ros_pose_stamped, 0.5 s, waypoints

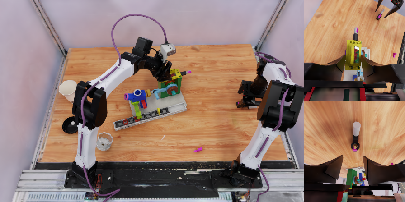R 360 -386 63, 1 1 -100, -98 19 -1, 68. L 440 -35 165, 24 -79 -56, -92 -37 13, 52. Camera -179 3 955, 51 4 -86, 1 -100 -4
right_pose: {position: {x: 0.3596, y: -0.3862, z: 0.0625}, orientation: {x: -0.638, y: 0.770, z: -0.002, w: 0.007}}
right_gripper: {position: 0.0683}
left_pose: {position: {x: 0.4401, y: -0.0349, z: 0.1649}, orientation: {x: 0.747, y: -0.472, z: 0.354, w: 0.307}}
left_gripper: {position: 0.0524}

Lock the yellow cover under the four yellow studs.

right_pose: {position: {x: 0.3543, y: -0.3938, z: 0.0634}, orientation: {x: -0.628, y: 0.778, z: 0.002, w: 0.001}}
right_gripper: {position: 0.0678}
left_pose: {position: {x: 0.4424, y: -0.0645, z: 0.1600}, orientation: {x: 0.710, y: -0.504, z: 0.392, w: 0.297}}
left_gripper: {position: 0.0123}
